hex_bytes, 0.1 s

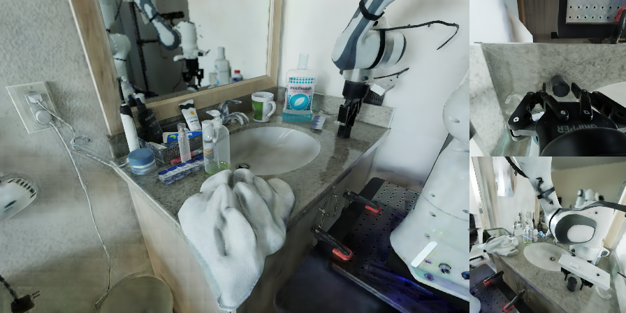R 404 344 803, 1 100 1, -70 1 -71, 66. Camera 380, -1 50 87, 100 1 0

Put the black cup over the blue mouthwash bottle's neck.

8008008008008008003E6
